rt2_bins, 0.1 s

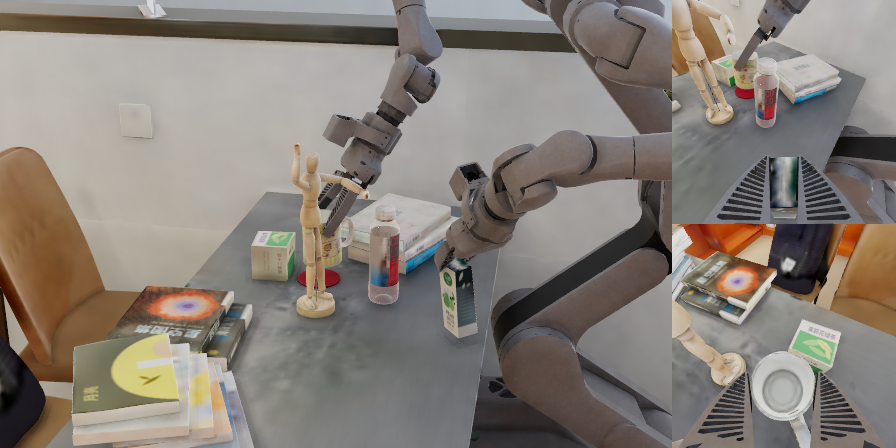R 479 22 128, 52 20 -83, 34 -94 -2, 87. L 238 257 154, 24 -67 -70, -89 -43 11, 34. Camera 363 1788 845, 5 -92 -38, -100 -5 0

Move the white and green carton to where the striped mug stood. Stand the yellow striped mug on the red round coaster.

0 130 128 124 127 126 129 82 127 127 126 130 122 126 196
